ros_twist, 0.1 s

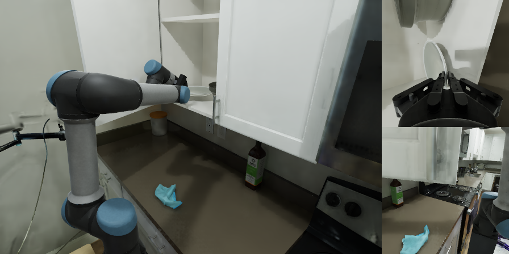R 602 354 518, 81 10 -58, -58 -2 -82, 8. Camera -178 -551 828, 61 68 -40, 74 -67 0

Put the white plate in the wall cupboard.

twist: {linear: {x: -0.003, y: 0.002, z: -0.011}, angular: {x: 0.00, y: 0.00, z: 0.00}}
gripper: {position: 0.000}
